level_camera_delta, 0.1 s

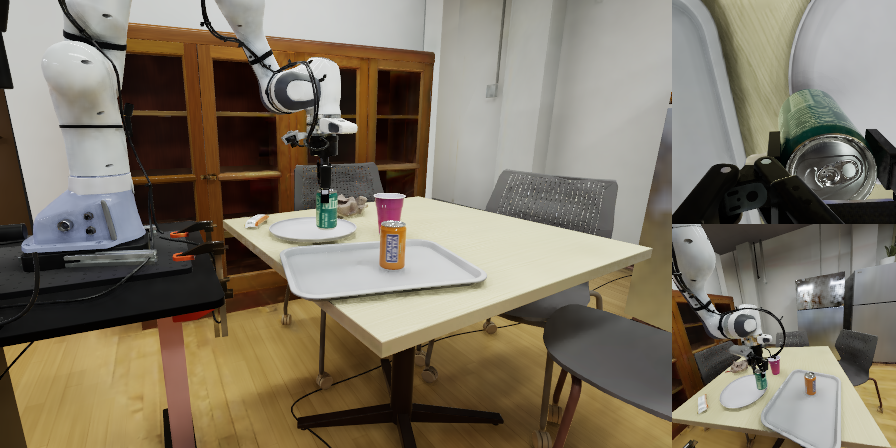R -32 188 1025, 0 100 2, -10 -2 99, 58. Camera 317, 0 25 97, 100 0 0

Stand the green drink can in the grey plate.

R448492556497502499460
